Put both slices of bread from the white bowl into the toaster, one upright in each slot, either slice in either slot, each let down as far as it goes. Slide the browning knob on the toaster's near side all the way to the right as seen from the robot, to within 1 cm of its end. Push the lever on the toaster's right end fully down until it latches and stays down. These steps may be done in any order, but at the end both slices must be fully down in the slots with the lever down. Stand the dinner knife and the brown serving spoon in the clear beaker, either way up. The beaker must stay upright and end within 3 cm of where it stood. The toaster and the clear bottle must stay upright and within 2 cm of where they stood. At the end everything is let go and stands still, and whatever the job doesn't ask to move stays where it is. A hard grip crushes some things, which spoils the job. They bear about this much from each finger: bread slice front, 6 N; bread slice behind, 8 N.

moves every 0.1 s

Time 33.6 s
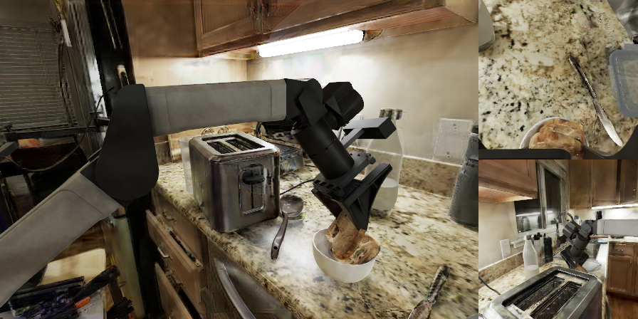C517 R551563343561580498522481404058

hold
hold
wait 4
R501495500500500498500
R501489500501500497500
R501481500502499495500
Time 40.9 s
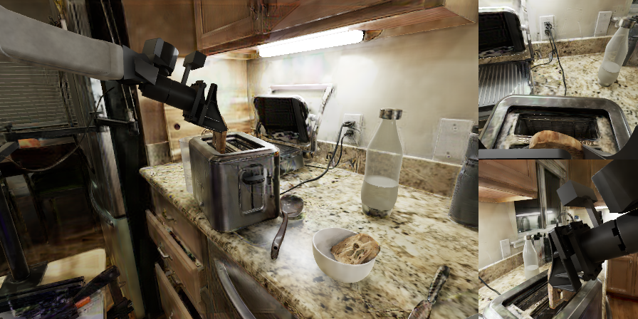C517 R490527402581541543547499412058

R504524505494499514500
R502529503492500516500
R500531501491500517500
R499531500491500516500
R498531498491500516500
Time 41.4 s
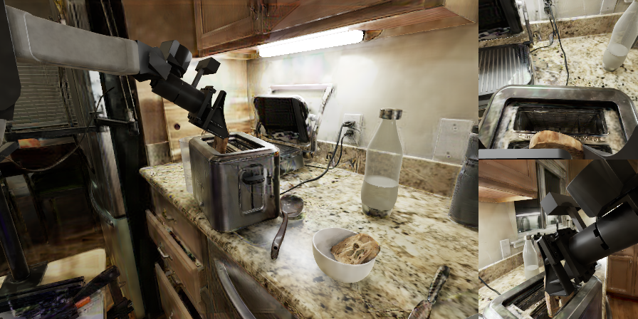C517 R490533403574554540547501412058

R499527498492500514500
R498525497493500512500
R498522498494500509516
R498519498495500507516
R499517500496499506509
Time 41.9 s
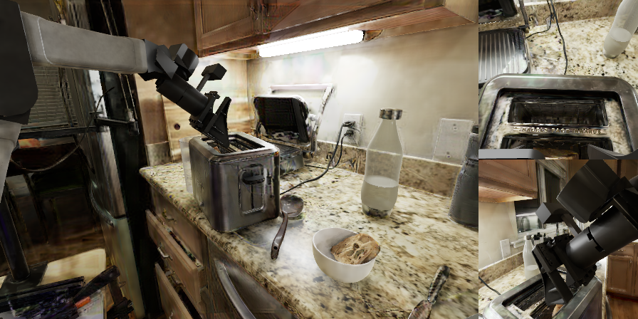C517 R489536402569562536546500411075

R501513502497499504500
R502511503498499504500
R503510503498500503500
R503509502
R502507500
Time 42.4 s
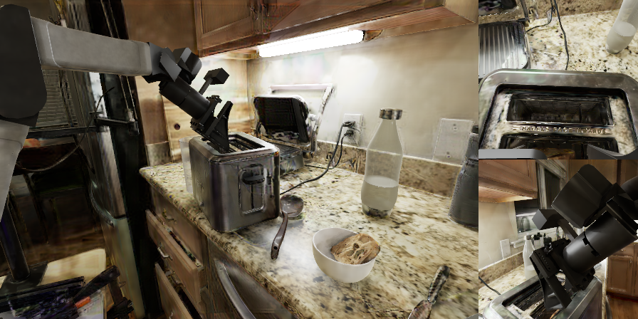C517 R489539402567565535546500411074

R502503499
hold
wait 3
R500488500502500498500
R500474500505500496500
R500460500508500494500
